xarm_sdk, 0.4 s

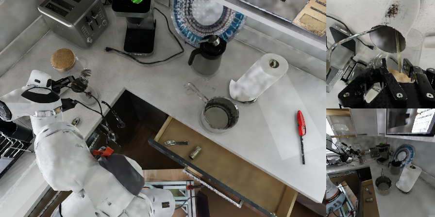R 521 345 197, 69 -17 -71, -19 90 -40, 39. Camera 85 -85 1015, 34 0 -94, -1 -100 0
arm.set_servo_cartesian([521.3, 345.3, 196.8, -150.6, 35.7, -149.7])
arm.set_gripper_position(381)

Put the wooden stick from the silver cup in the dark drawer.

arm.set_servo_cartesian([531.3, 350.3, 186.8, -151.9, 36.1, -149.7])
arm.set_gripper_position(385)
